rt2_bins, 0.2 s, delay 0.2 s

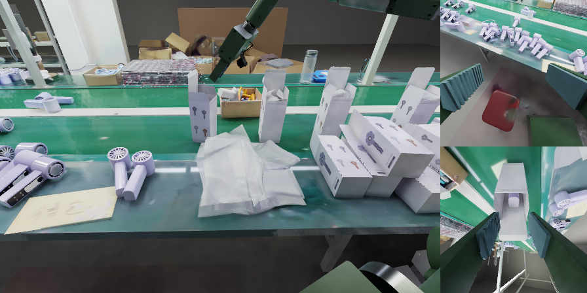R 721 -307 241, 43 40 -81, -69 72 -1, 40. L 422 473 284, 77 -1 -63, 1 -100 4, 86. Base. Head -27 34. Camera 131 -24 420, 74 -37 -56, -45 -89 0

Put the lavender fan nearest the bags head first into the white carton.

0 127 126 124 128 130 128 143 128 128 128 128 128 128 1 128 128 128 128 128
